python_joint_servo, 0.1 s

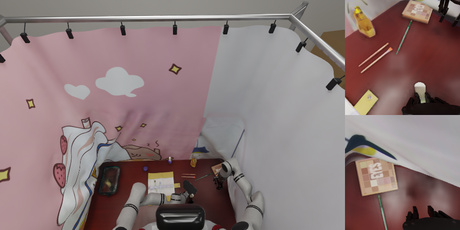R joints 37 88 -112 -72 57 87 107, 340 -289 70, 0 0 -100, -99 -17 0, 27. L joints -64 -122 158 71 148 51 -233, 282 -98 14, 28 -32 -90, -76 -65 0, 16. Camera -56 33 1316, 64 -2 -77, -3 -100 0
right.servo_j([0.654, 1.533, -1.956, -1.252, 0.994, 1.520, 1.861])
right.gripper.move(0.027)
left.servo_j([-1.118, -2.121, 2.761, 1.247, 2.579, 0.887, -4.073])
left.gripper.move(0.016)

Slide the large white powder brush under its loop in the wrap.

right.gripper.move(0.030)
left.gripper.move(0.000)
